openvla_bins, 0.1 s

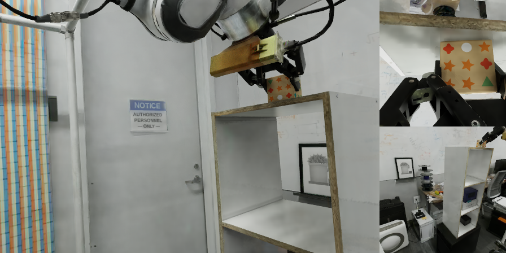R 210 -85 543, 59 62 51, -70 7 71, 59. Camera 237, -7 -100 4

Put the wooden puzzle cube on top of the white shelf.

128 128 128 128 128 128 57
